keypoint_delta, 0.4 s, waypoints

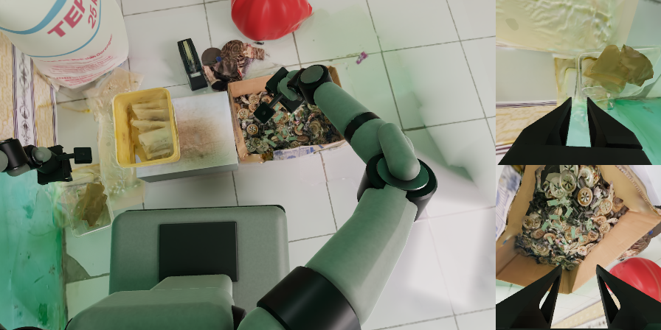R 119 801 347, 3 99 15, -72 -9 69, 55. L -515 882 133, 1 98 -20, 28 -19 -94, 25. Camera 985, 2 98 18, 100 -2 0

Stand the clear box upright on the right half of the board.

R500500500503500497497499503 L504558495502500499497501507
